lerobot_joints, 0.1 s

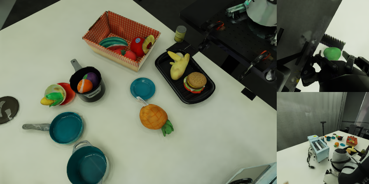R joints 49 41 6 -123 43 166 75, 309 455 27, -13 22 -97, 89 45 -2, 88. Camera 791 121 650, -30 -34 -89, -74 67 0
{"j1.pos": 49.1, "j2.pos": 41.3, "j3.pos": 6.4, "j4.pos": -122.6, "j5.pos": 43.4, "j6.pos": 166.4, "j7.pos": 75.3, "grip.pos": 100}

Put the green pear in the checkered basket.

{"j1.pos": 49.2, "j2.pos": 41.8, "j3.pos": 6.4, "j4.pos": -122.2, "j5.pos": 43.4, "j6.pos": 166.6, "j7.pos": 75.4, "grip.pos": 100}
